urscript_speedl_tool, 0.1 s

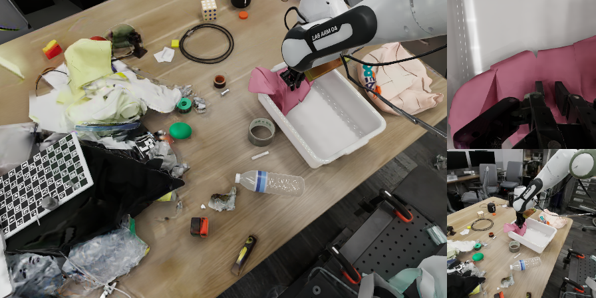R 234 753 611, 1 100 -1, -86 0 -51, 15. Camera 826, 0 89 45, 100 0 0

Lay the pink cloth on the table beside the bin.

speedl(in_tool([0.050, 0.001, -0.227, 0.00, 0.00, 0.00]), a=5)
rq_move(255)
